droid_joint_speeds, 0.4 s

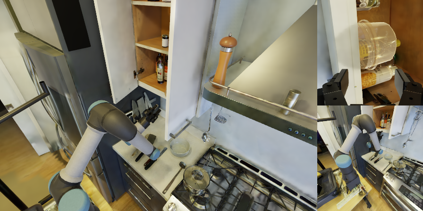R joints -180 -46 108 -270 -97 -88, 649 109 508, 88 -11 46, -46 -3 89, 55. Camera 26 -485 1154, 59 56 -58, 68 -73 0

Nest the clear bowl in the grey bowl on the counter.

[-0.05, 0.46, -0.90, -0.25, 0.14, 0.02, 0.35]
